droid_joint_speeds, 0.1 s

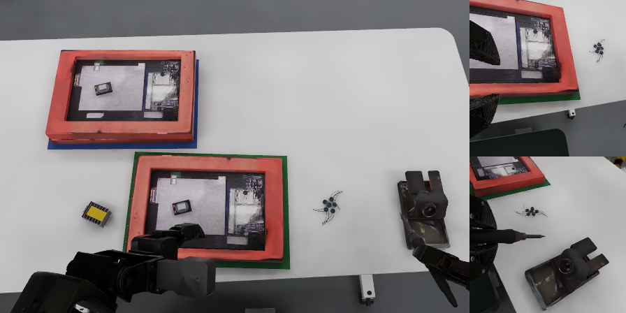R joints 6 -123 51 -136 -142 -8 11, 284 -340 127, 45 37 -81, -34 -77 -54, 19. L joints -10 45 -54 -142 -37 57 -54, 307 45 76, 29 -45 -85, -94 4 -34, 40. Camera 161 -5 859, 39 -2 -92, -1 -100 2

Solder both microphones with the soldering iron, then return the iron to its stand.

[0.05, 0.01, 0.40, 0.36, 0.43, -0.19, 0.56, 1.00, -0.01, 0.00, 0.00, 0.00, 0.00, 0.00, 0.00, 0.57]
